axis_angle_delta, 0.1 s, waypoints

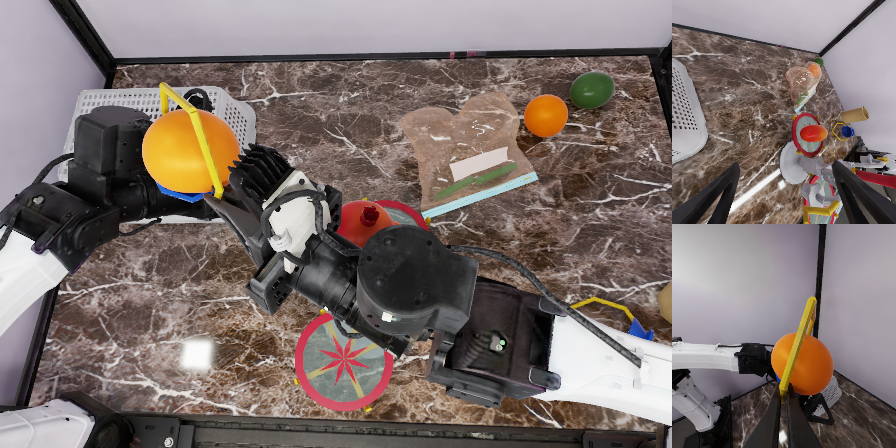R 186 129 466, 52 85 5, 85 -52 -8, 6. L 323 181 245, 45 -64 -62, -33 -76 55, 93. Camera -6 -5 850, 41 8 -91, 4 -100 -7

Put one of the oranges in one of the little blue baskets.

right position: -3.1 4.0 -6.5; rotation: -0.77 0.31 -0.56 8.0; gripper: 0.0
left position: 0.0 0.0 0.0; rotation: 1.00 0.03 -0.05 0.6; gripper: 9.4
